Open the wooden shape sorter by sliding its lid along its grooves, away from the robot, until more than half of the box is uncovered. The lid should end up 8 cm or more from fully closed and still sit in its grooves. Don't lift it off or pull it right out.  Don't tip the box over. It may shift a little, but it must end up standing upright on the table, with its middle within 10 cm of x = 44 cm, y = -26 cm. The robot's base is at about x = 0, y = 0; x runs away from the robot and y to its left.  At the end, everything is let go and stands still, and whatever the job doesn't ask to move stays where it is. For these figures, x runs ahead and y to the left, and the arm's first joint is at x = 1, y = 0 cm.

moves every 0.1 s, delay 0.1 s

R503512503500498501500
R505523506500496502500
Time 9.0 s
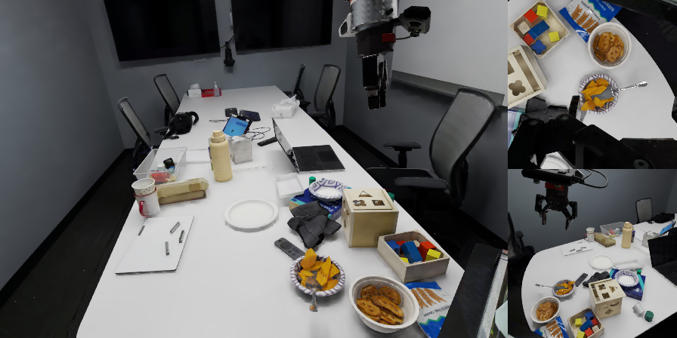C526 R565546405506597475449481416088e628464324

R508537510501494503500
R511546513501493503500
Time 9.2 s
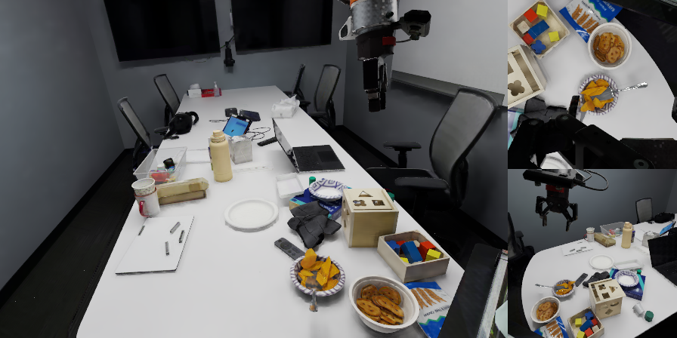C526 R566550406505597474451480415088e628464325

R512550514502492503500
R513550514502492503500
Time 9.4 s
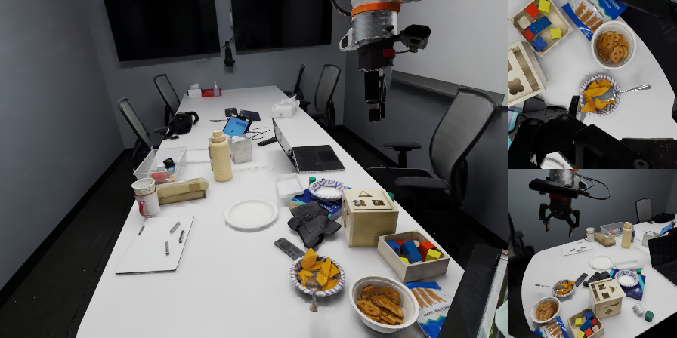C526 R567557407505597475454480414088e627464326

R513549514502491504500
R513548514502491504500
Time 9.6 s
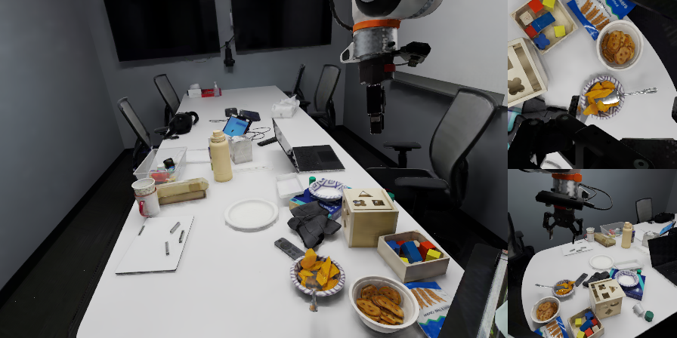C526 R569564409504597475457479412088e626463328

R513548515502491504500
R513548515502491503500
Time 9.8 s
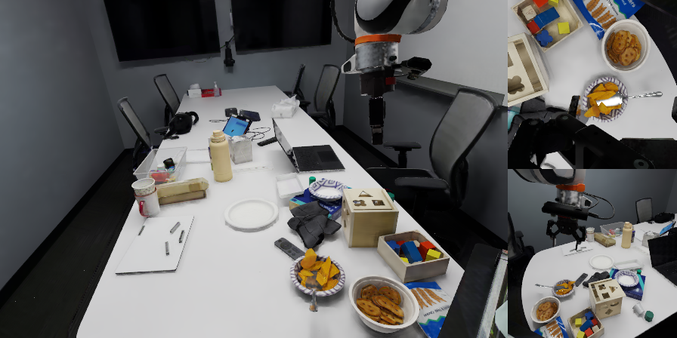C526 R570571411503597475461478410088e624463330

R513549515502491503500
R513549515502491503500
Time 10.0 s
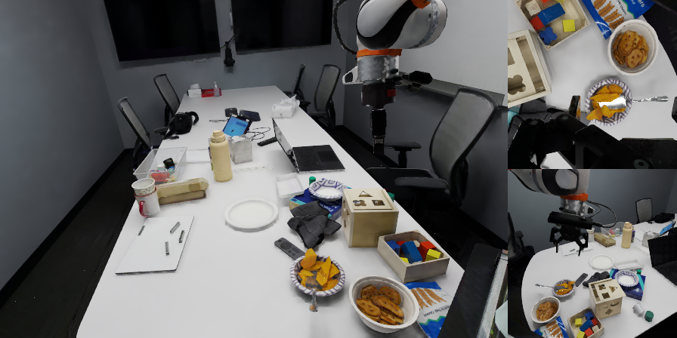C526 R572578413503597476465478409088e623463332

R513549515502492503500
R512549515502492504500
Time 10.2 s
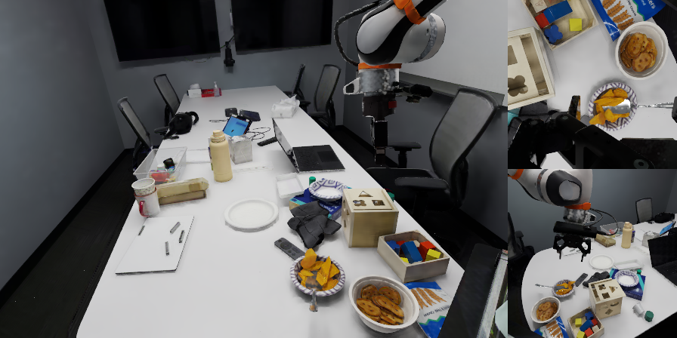C526 R574585414503597477469479407088e620463336

R511549515502492504500
R510549514501492505500
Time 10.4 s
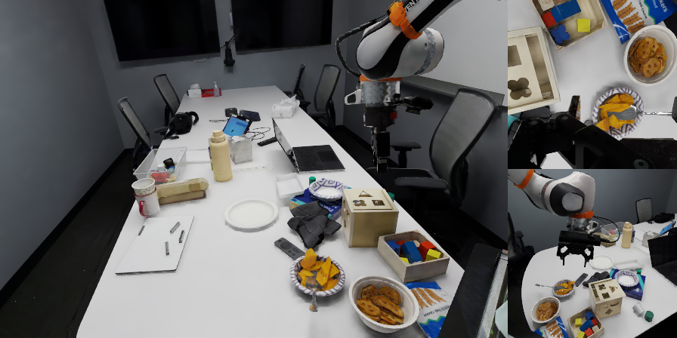C526 R576592416503597478473479406088e617463339

R509549514501492505500
R509548515501492505500
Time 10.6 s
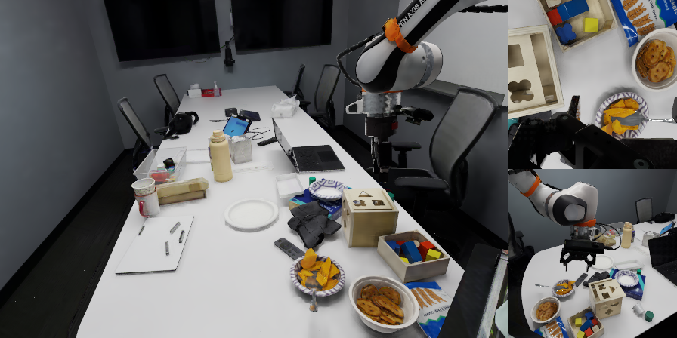C526 R578599418502597478478479405088e614464343

R509545514501493504500
R508540513501494504500
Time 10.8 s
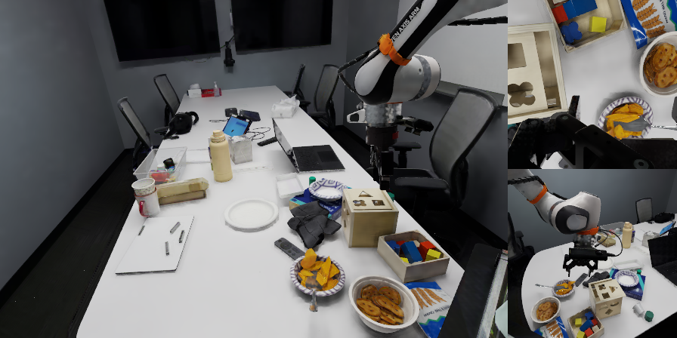C526 R579606419501597478482478404088e610465348

R507533512501495503500
R505525511502496503500
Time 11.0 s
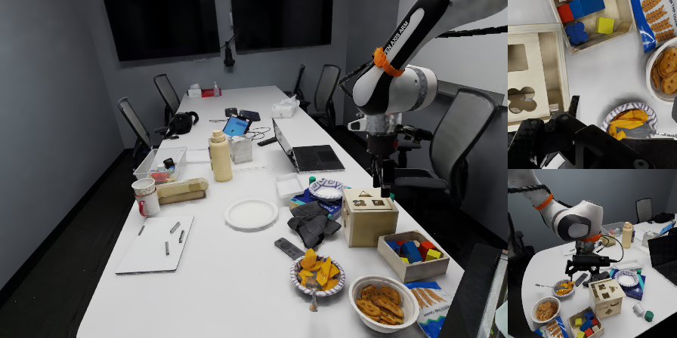C526 R580612420500597478484478404088e606466351

R504519511502497503500
R502515511502497503500
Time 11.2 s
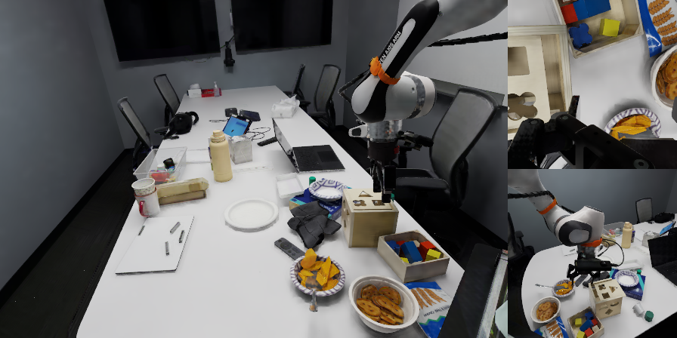C526 R581615421500598478487478403088e604468354

R502512510501498502500
R501511510501498502500
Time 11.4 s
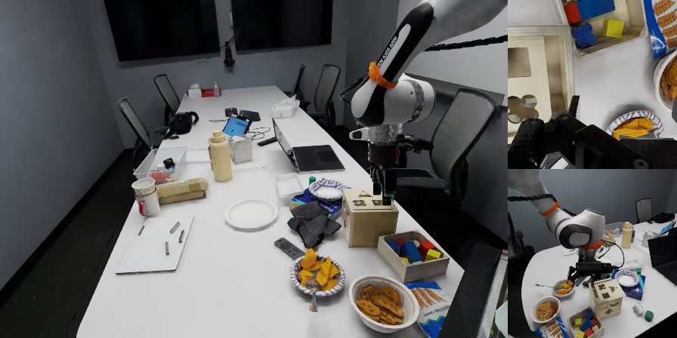C526 R582617421500598478487478403088e603468355

R501510510501498502500
R500511510502498502500
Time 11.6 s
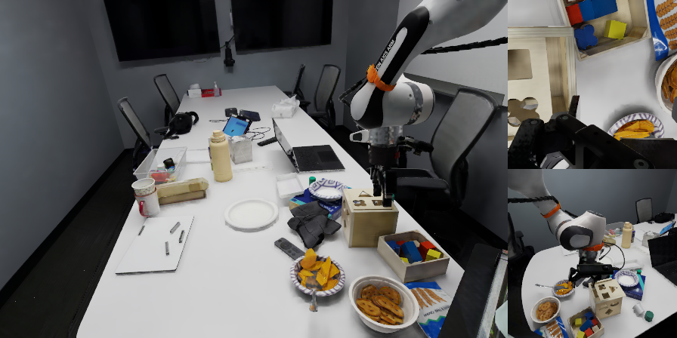C526 R582618422500597478488478403088e602469357

R500511509502498502500
R499509508
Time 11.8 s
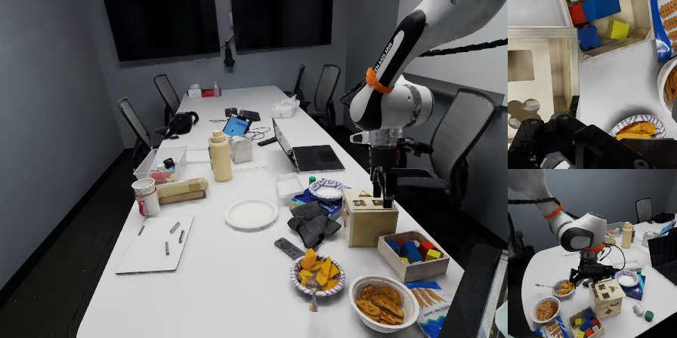C526 R583620422500598478489478403088e601469358

R498505507
R498503507
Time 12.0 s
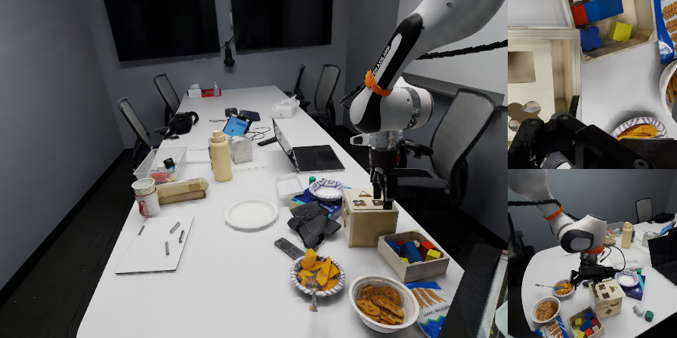C526 R583621422500598478490478403088e600470358

R497501507
R497500507
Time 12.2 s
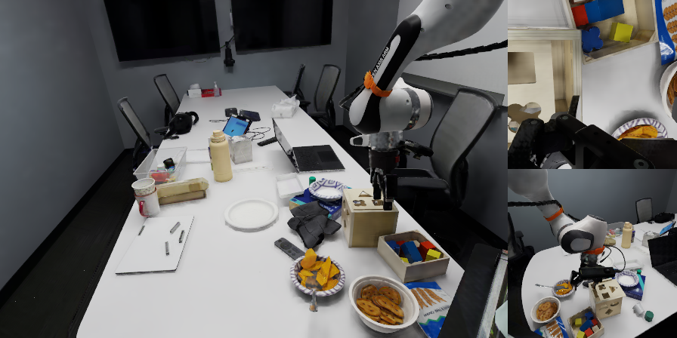C526 R583621423500598478490478403088e600470359

R497500506
R498500505
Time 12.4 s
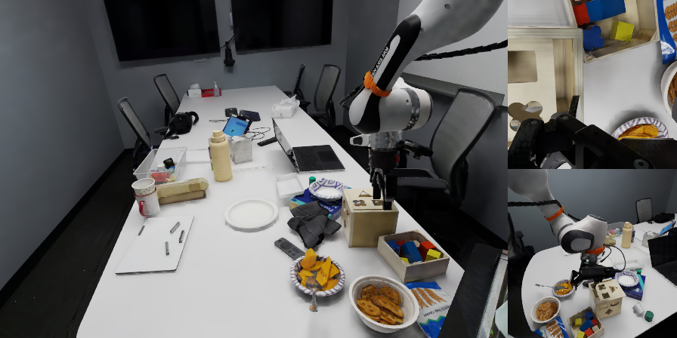C526 R582621423499598479490479403088e600470359

R499501503
hold
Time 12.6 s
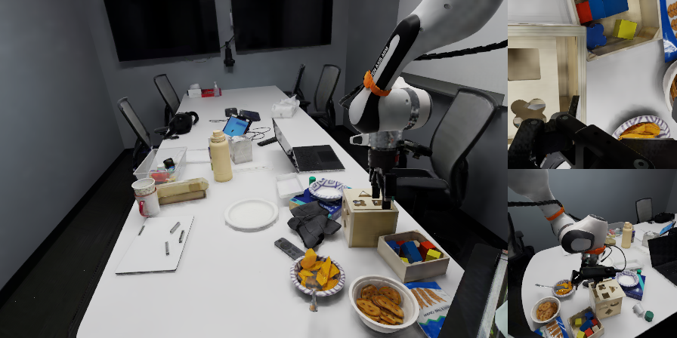C526 R582621424498598479490479403088e600470359

hold
hold
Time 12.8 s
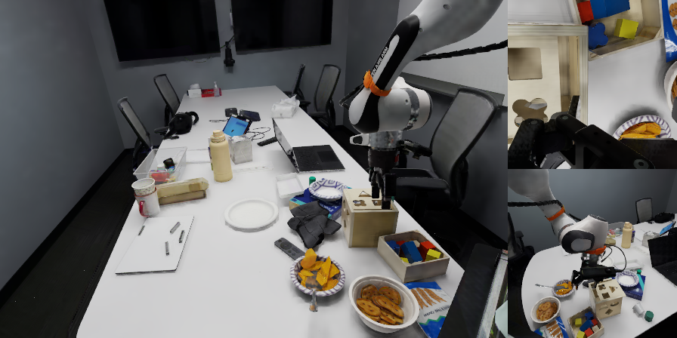C526 R582621424498598479490479403088e599470359

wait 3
R500510501
R500521502
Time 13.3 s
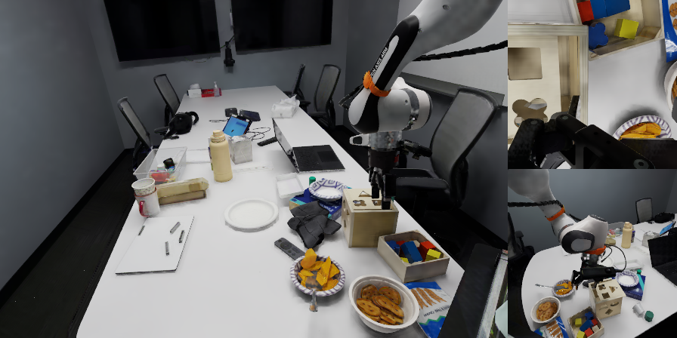C526 R582621424498598479490479403088e599470360

R501530501
R502536501
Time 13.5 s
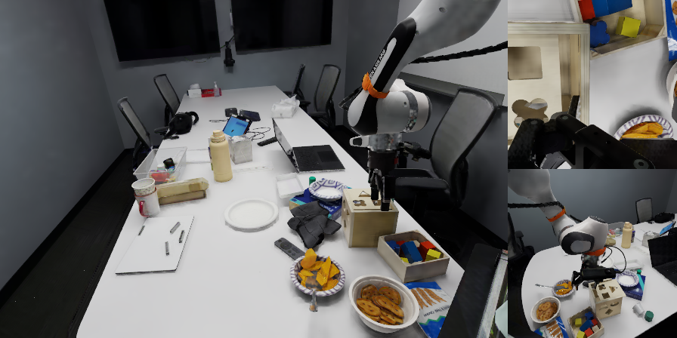C526 R582624424497598480490480403088e597472362

R502536501
R501534502
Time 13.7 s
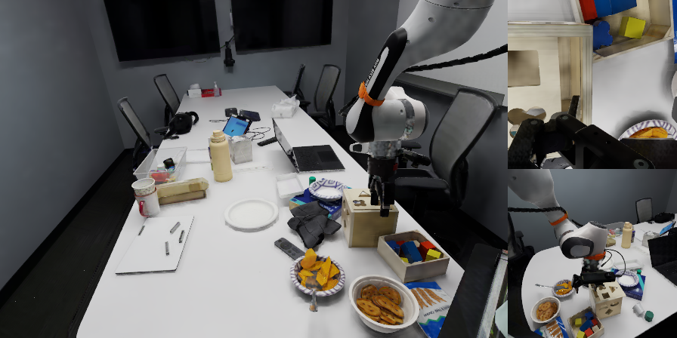C526 R582630424497598480490479403088e594474365

R501528504
R501523505
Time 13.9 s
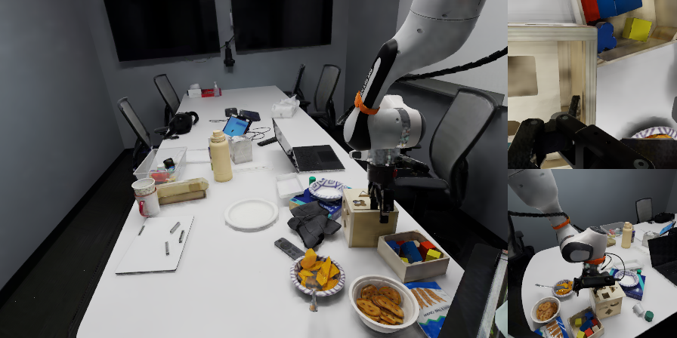C526 R582634424498598479490479403088e592476368

R501515510
R501509515
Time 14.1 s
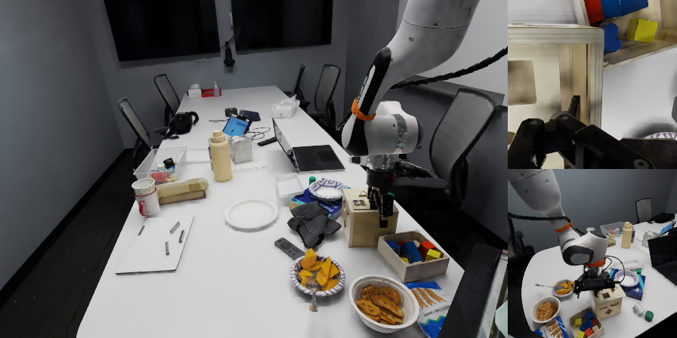C526 R582638425498598479490479403088e590479371

R502503524
R502500530
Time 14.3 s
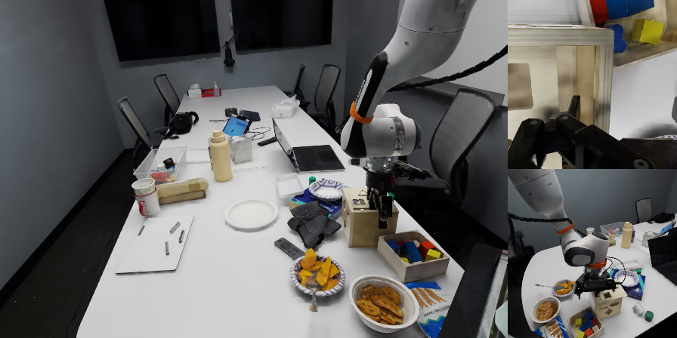C526 R583638427498598480490479403088e590480372

R503499534
R503499534
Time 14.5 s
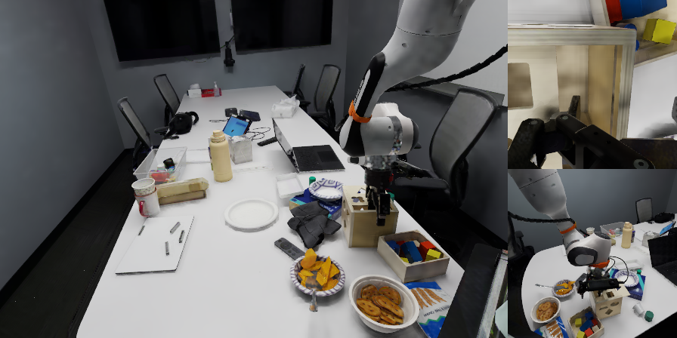C526 R583638432498598481490481402088e590481374

R503499528
R503500521
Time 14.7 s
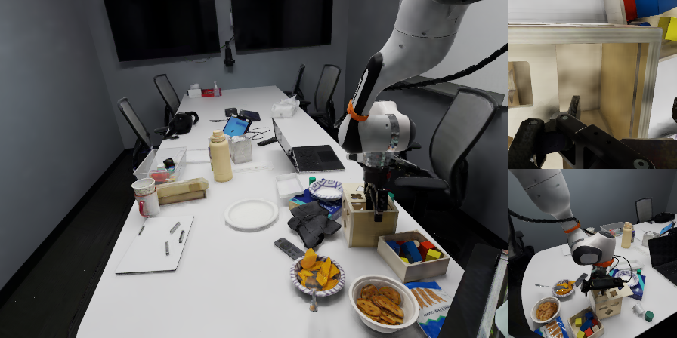C526 R583638436497598481490481402088e589482376

R503497512
R503495506
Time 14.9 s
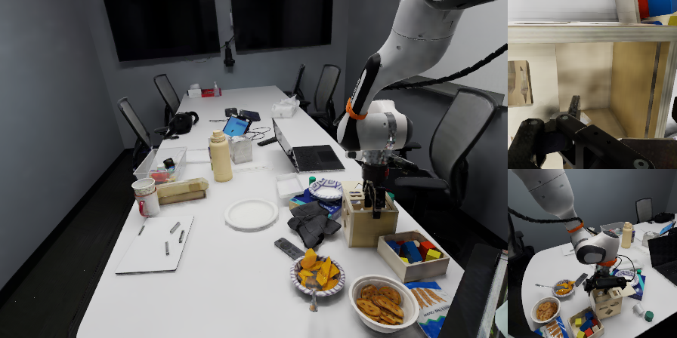C526 R583638439497598481490481402088e589483377

R503481501
R503468499
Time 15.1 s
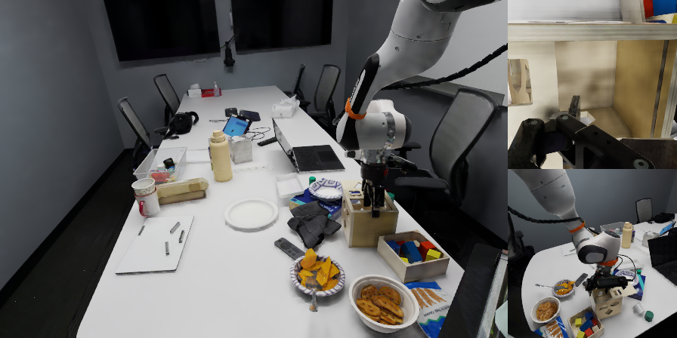C526 R583638440497598481490481402088e589483377

R503447498
R502429496
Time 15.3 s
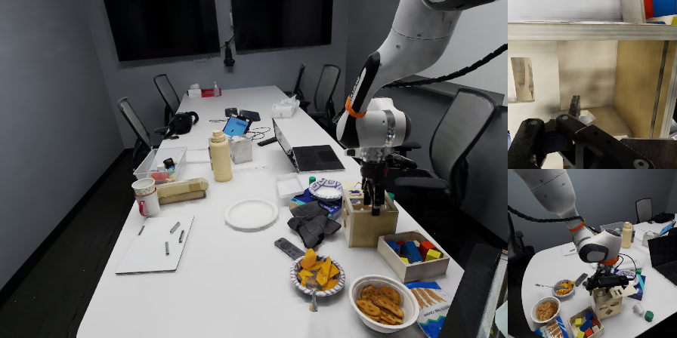C526 R584635441498598480491480402088e590482375

R500422494
R500423491
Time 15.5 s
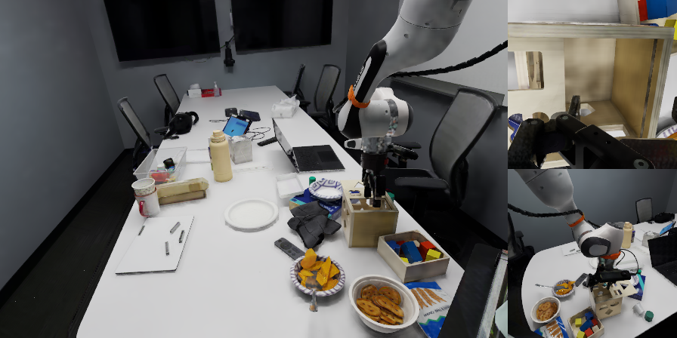C526 R583625442498598480492480402088e593478371

R501445488
R503467485
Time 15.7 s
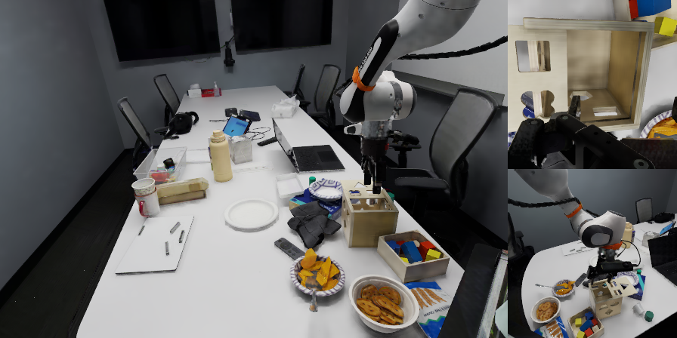C526 R583615443497598481492481402088e597474366

R504485484498502498500
R505495484497501497500
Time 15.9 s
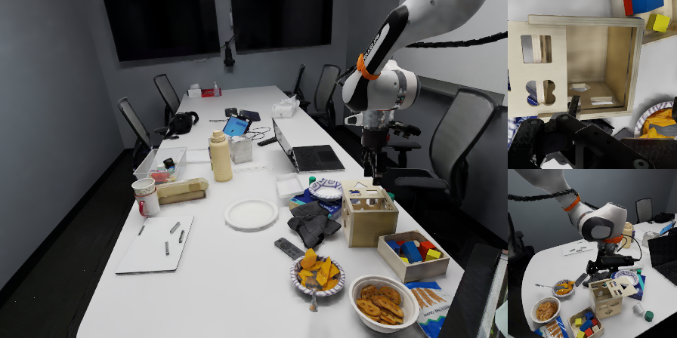C526 R582612443496598481492481402088e599472364

R505497486498501497500
R505496488498501497500
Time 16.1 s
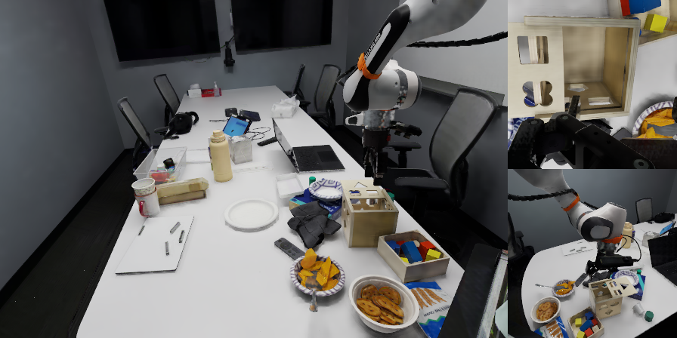C526 R583613442497598480492480402088e599472364

R503495491
R502494494
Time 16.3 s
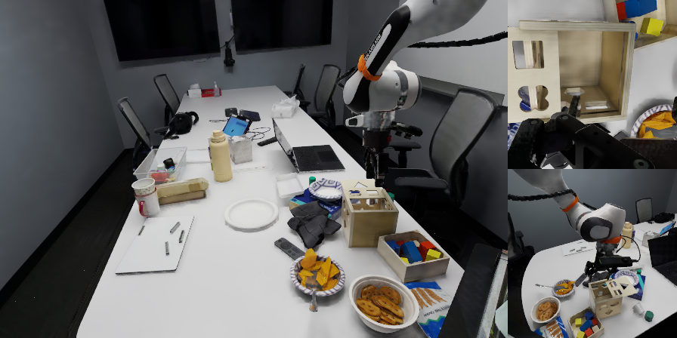C526 R584613440498598479491479403088e599472363

R501494497
R501496499
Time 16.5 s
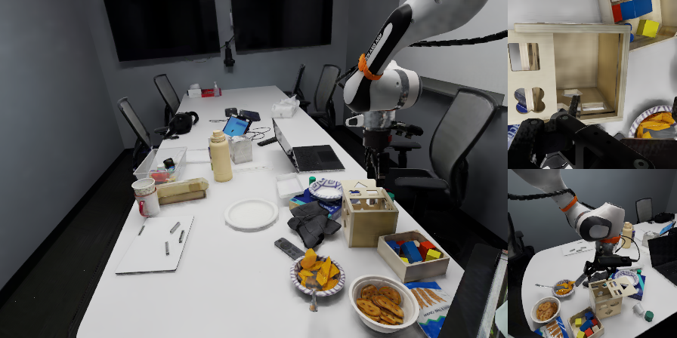C526 R584612439499598479490479403088e599471362

hold
hold
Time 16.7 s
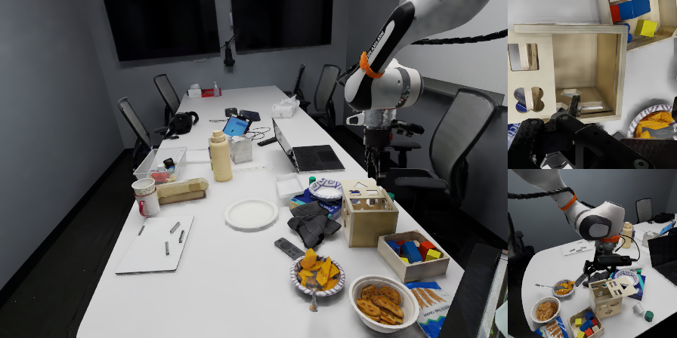C526 R584611439498598479490479403088e600471362

hold
R499502501
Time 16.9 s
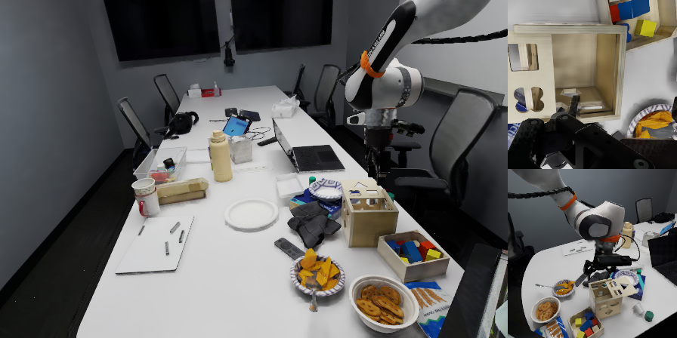C526 R584611439498598479490479403088e600471362

R499502501
R499502501
R499502501
R499502501
R499502501
R500502501
R500502501
R500502501
R500502501
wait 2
R500500502
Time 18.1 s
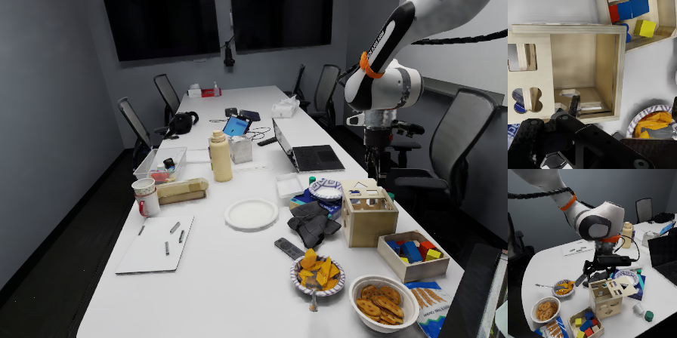C526 R584611439498598479490479403088e600471362

R500500502
R500499502
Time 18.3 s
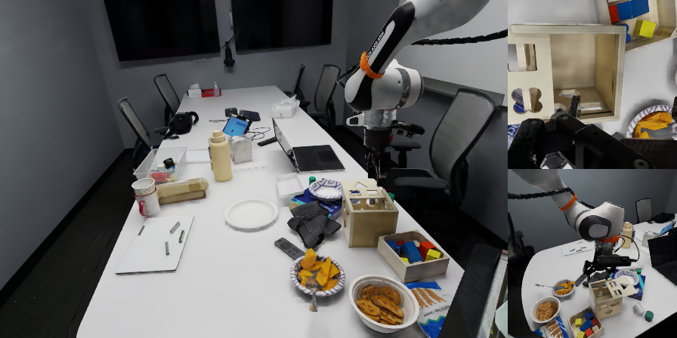C526 R584612439498598479490479403088e600471362

R500500502
R500499502
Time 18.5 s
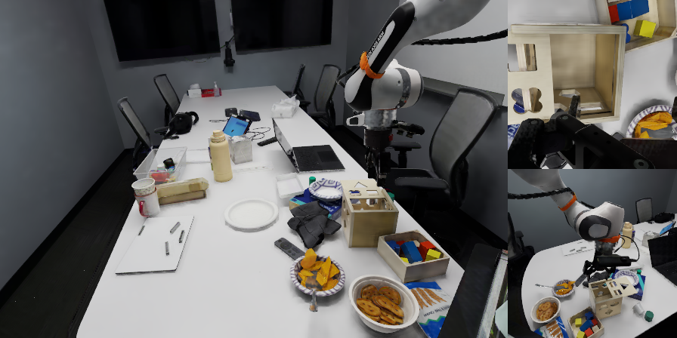C526 R584612439498598479490479403088e600471362

R500499502
R500500502
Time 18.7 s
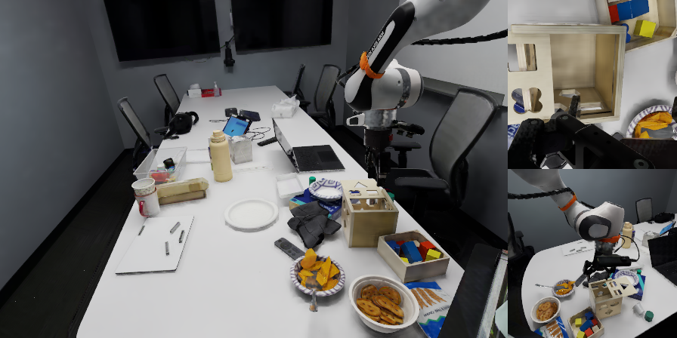C526 R584611439498598479490479403088e600471362

hold
hold
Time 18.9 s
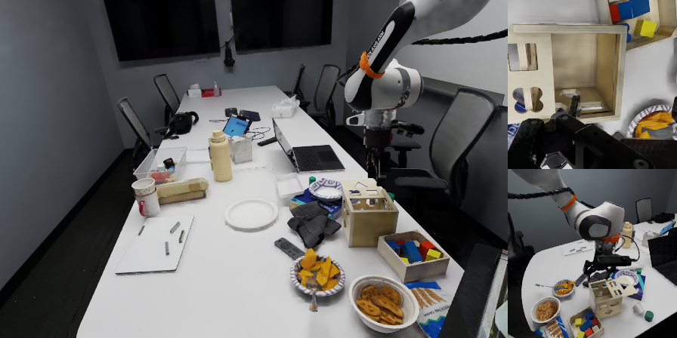C526 R584611439498598479490479403088e600471362

hold
hold
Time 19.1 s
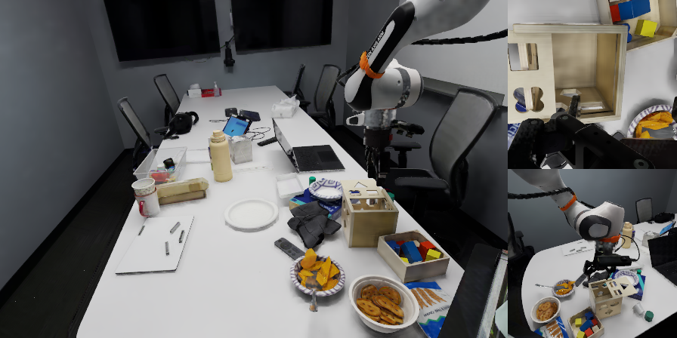C526 R584611439498598479490479403088e600471362

hold
hold
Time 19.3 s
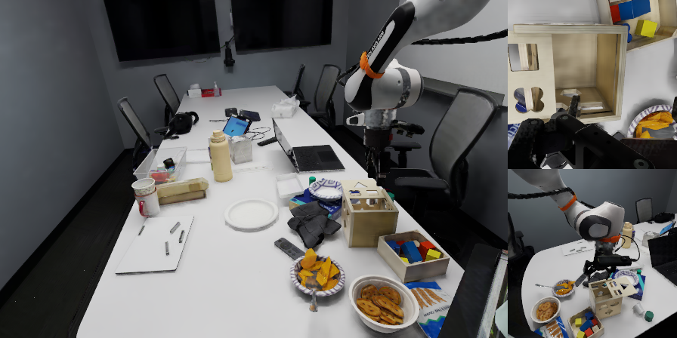C526 R584611439498598479490479403088e600471362

done
